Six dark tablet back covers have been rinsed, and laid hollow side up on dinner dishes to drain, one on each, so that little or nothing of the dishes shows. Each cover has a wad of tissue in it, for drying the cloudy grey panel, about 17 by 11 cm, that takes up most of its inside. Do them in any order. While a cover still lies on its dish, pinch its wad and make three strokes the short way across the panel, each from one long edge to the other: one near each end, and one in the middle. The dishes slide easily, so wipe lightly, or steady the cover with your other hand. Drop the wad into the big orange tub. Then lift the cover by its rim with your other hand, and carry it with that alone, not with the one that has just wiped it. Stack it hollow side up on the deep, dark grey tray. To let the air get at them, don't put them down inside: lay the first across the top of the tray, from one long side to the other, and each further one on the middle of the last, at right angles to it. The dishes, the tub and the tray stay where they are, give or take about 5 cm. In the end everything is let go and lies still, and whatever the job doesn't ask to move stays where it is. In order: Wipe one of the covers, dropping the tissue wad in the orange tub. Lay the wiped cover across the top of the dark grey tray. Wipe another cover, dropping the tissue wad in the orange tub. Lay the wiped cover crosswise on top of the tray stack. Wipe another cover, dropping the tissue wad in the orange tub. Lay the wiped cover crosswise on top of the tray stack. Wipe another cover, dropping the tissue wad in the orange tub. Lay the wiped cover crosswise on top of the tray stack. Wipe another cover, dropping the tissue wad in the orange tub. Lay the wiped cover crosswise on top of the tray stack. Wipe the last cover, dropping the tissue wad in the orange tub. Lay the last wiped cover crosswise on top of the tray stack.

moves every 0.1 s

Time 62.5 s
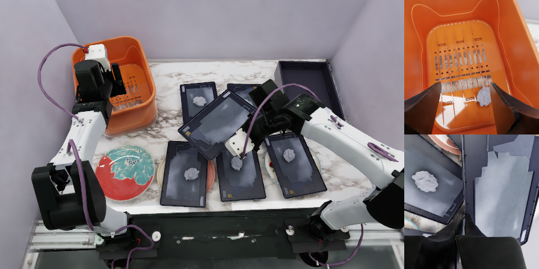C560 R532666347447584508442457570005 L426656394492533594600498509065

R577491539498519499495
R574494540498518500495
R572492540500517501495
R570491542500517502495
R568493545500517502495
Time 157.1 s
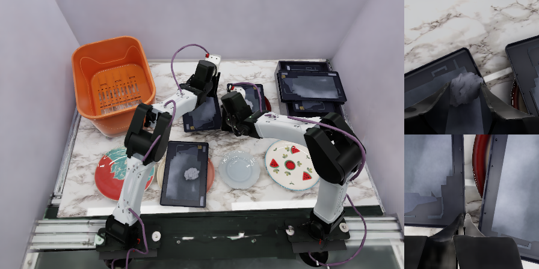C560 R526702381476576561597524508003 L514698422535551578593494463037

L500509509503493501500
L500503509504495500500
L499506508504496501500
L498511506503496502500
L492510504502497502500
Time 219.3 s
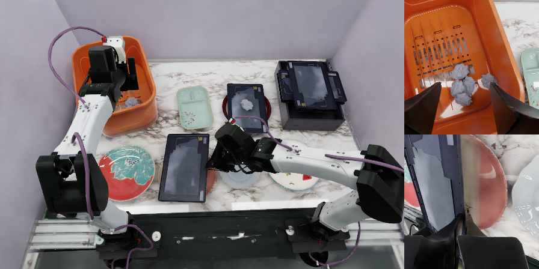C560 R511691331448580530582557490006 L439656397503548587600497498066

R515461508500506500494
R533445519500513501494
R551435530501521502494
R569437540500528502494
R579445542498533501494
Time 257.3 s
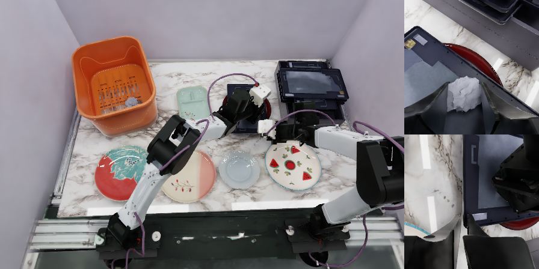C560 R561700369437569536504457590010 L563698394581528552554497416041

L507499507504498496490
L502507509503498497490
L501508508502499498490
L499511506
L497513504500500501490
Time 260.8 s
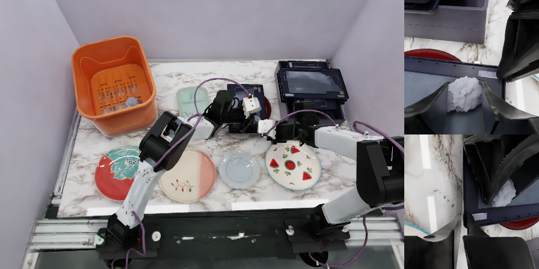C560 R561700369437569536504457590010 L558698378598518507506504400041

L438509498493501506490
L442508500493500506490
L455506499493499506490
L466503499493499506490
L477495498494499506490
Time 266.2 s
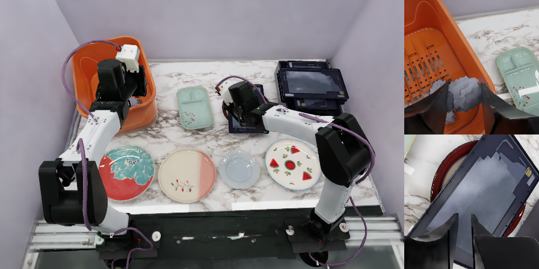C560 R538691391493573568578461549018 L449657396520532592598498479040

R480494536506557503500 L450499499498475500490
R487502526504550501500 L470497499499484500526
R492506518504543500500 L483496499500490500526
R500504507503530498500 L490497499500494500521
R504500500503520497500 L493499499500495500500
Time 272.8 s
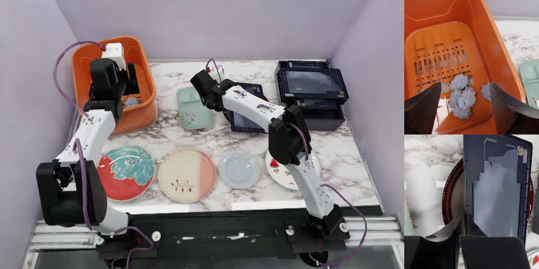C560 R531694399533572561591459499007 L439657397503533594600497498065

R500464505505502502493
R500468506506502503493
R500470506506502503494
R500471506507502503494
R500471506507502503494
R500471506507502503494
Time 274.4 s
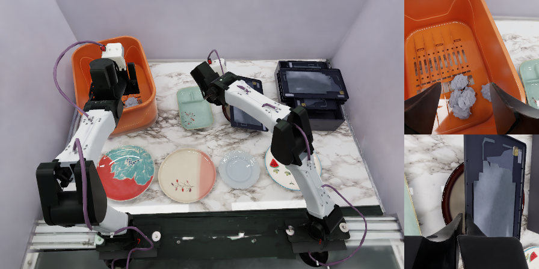C560 R530685400531570564593463495006 L439657397503533594600497498065

R502501501
R501502501
R501502500
R500502500
R500503500
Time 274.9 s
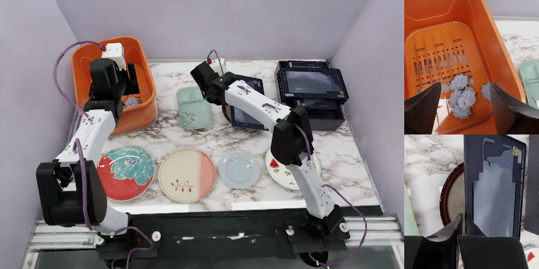C560 R531685400532569565592461495006 L439657397503533594600497498065

R500503500
R500503499
R501503499
R501503499
R501498499
R501493499
R501481498501499499494
R501468498502498498494
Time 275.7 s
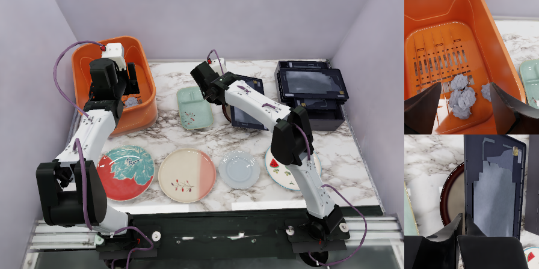C560 R531684400532569564592461496006 L439657397503533594600497498065

R500453499504498496494
R500439499506498494494
R506437500506498491494
R515448499503499487494
R535472502498500482494
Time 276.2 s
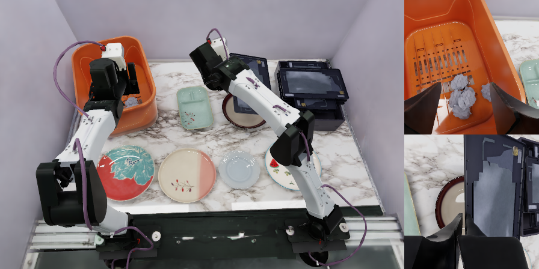C560 R531660402532560573591460493006 L439657397503533594600497498065

R550490507496501479494
R565510512492501478494
R576507519494502482494
R580493527499503489494
R577485530502503494494
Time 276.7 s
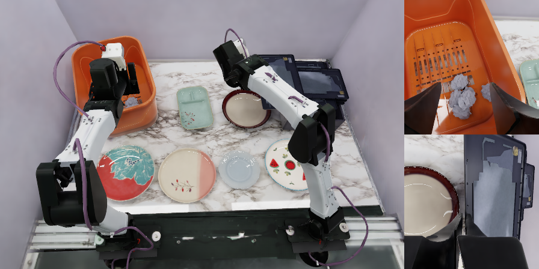C560 R557663405549558565579439495006 L439657397503533594600497498065

R572487530501502497494
R568496529498501499494
R561508527495500501494
R556516526494499502494
R541519522494497503494
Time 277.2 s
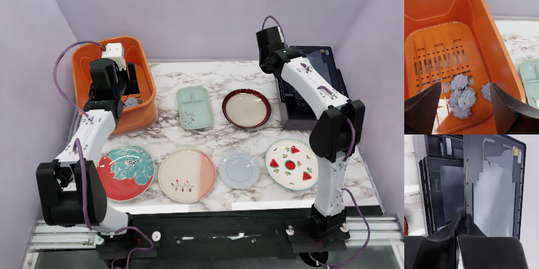C560 R585659412558556559575435489006 L439657397503533594600497498065

R529518519495496504494
R511514515497495505494
R499513513498494505494
R492513511499494505494
R490512510499495505494
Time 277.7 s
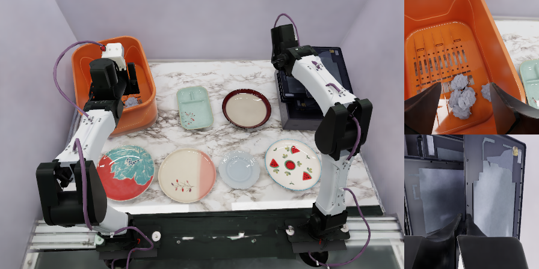C560 R595661415558558556575435490006 L439657397503533594600497498065

R491512509499495504494
R492512509499496504494
R492512509499496504494
R493512508499496504494
R494511507499497503494
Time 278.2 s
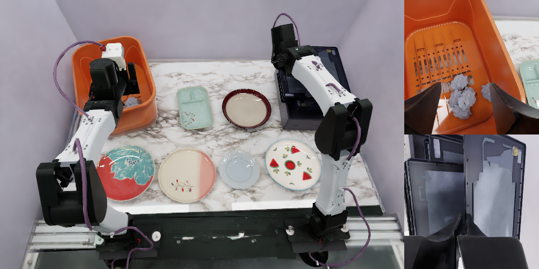C560 R593661416555560558577437492006 L439657397503533594600497498065

R496510505
R497509503
R499507502
R500503501
hold
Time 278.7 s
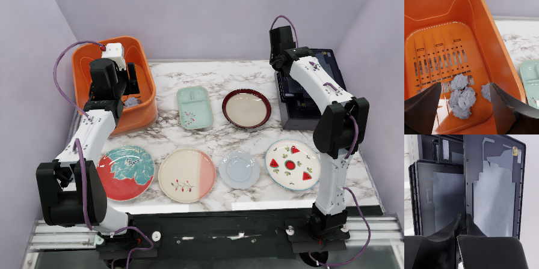C560 R592665417553562558578438495006 L439657397503533594600497498065

R501496500
R501495499
R501496499
R501496499
R501496500
R501496499
R501496499
R501496499
R501500500
R501503500
R501512500
R501520500
R501529498500501501494
R501532498
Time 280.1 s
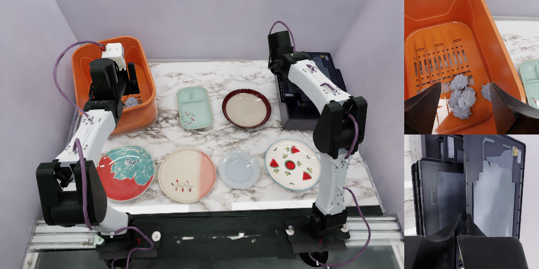C560 R592670417553562558578437495006 L439657397503533594600497498065

R500526500
R499522501
R499517501
R499515501
R500513500
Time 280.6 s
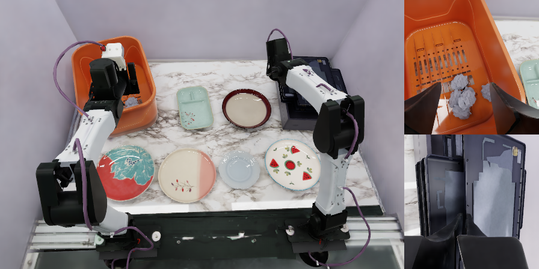C560 R592675418553561559578438494006 L439657397503533594600497498065

R500511499
R500512498
R500512497
R501512497499500501514
R501512497498500501508
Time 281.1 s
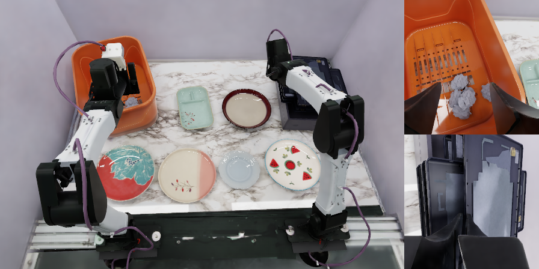C560 R592676418553561559578438493007 L439657397503533594600497498065

R500510497498500501507
R500507497
R500507496
R500508496
R500506497
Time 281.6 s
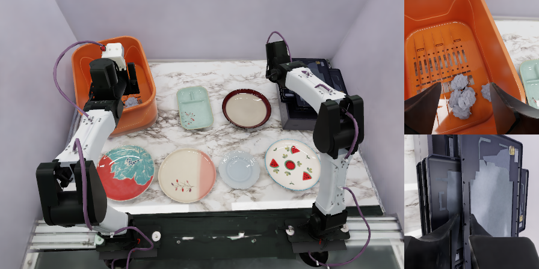C560 R593678418553561559578438494014 L439657397503533594600497498065

R499504498
R499502499
R499502499
R499502499
R499502499
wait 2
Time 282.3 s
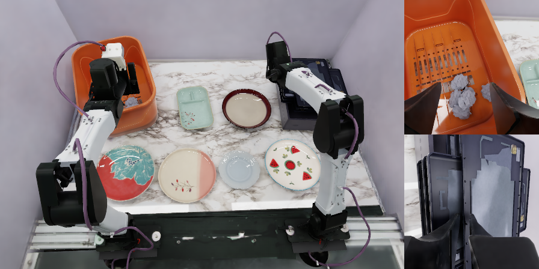C560 R593678417553561558578438494014 L439657397503533594600497498065

hold
R499494500
R499487499
R498473498
R496458497
R483448492504499504536
R471445485507498508536
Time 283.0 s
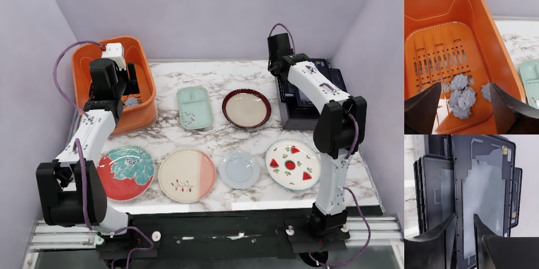C560 R592671416552563557580440495036 L439657397503533594600497498065

R453458472508496513525
R436466465510494517500
R427476461511494520500
R427489458510495520500
R438497465509497518500
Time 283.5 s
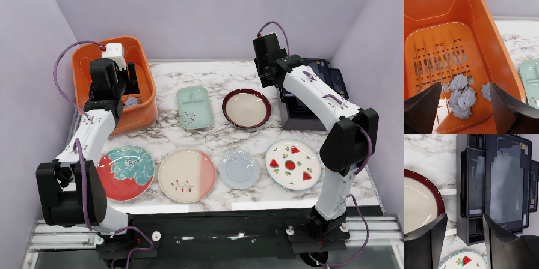C560 R570661402535566567590456496050 L439657397503533594600497498065

R447500472508499517500
R464496485508500513500
R477492494508501510500
R487490500507501507500
R491490502506501504500
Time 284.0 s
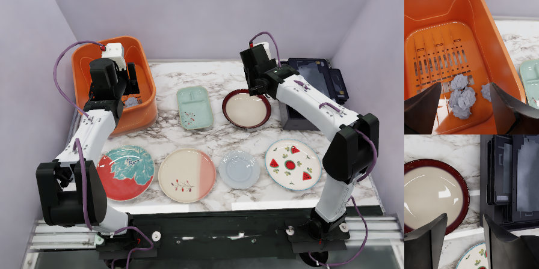C560 R560663396528567569594467495050 L439657397503533594600497498065

R492490502506500503500
R492491502505499502500
R493491502505499502500
R493491502505499502500
R494491502504499501500
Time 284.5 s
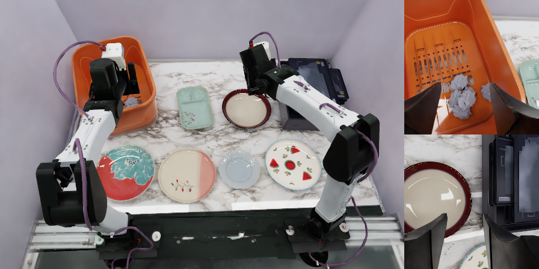C560 R559662396526566570595469494050 L439657397503533594600497498065

R496493501503500501500
R499496501
R501498501
R502498501
R502499501
R502499501
R502499501
R502499501
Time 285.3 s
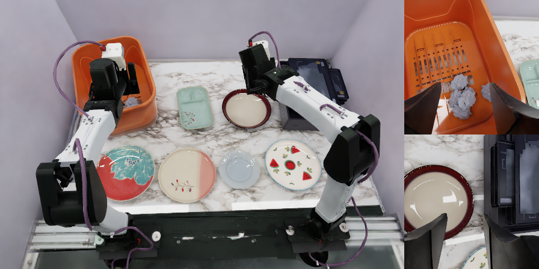C560 R558661396525565572595470494050 L439657397503533594600497498065

R502499501
hold
hold
hold
hold
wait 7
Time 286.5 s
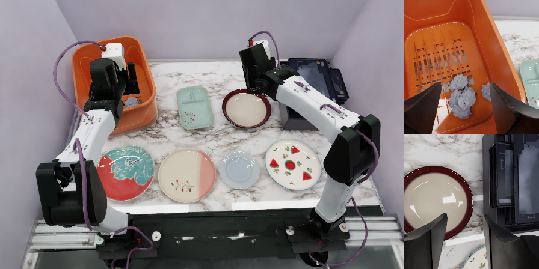C560 R558661397526564572595470493050 L439657397503533594600497498065

hold
hold
hold
hold
hold
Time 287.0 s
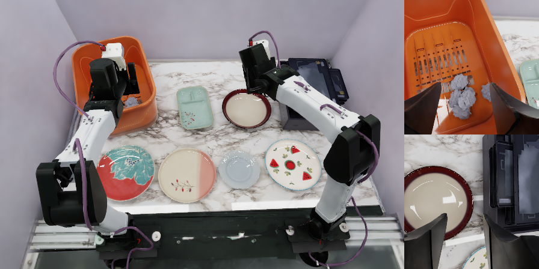C560 R558661397526564572595470493050 L439657397503533594600497498065

done
